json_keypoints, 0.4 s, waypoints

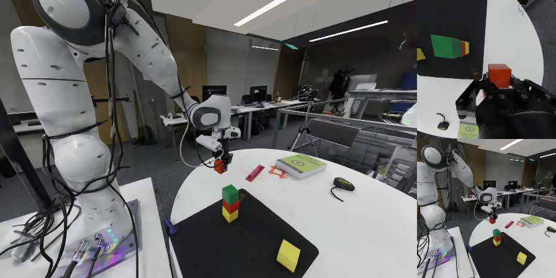R 488 -9 163, 2 1 -100, -16 99 1, 51. Camera 174 -492 540, 42 83 -37, 88 -46 -3
{"arm": {"points": [485.6, -10.2, 283.2, 493.4, -44.3, 163.1, 482.3, 25.8, 163.4]}}

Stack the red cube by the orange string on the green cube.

{"arm": {"points": [450.1, -120.2, 334.2, 451.0, -135.4, 214.1, 448.1, -104.8, 214.2]}}
